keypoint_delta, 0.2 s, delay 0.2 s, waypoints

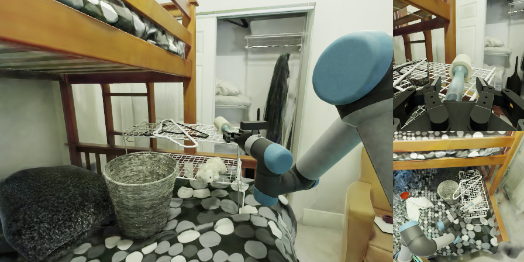R 153 171 798, -28 -7 96, 96 1 28, 60. Camera 556, 0 20 98, 100 0 0

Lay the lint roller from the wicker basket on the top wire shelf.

R507485477495499498504500500
